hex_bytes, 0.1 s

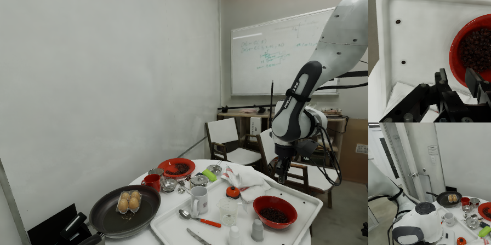R 398 448 684, 1 100 -1, -73 0 -69, 32. Camera 606, -2 24 97, 100 6 0

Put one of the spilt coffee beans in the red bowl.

7D377E874800800800A1B
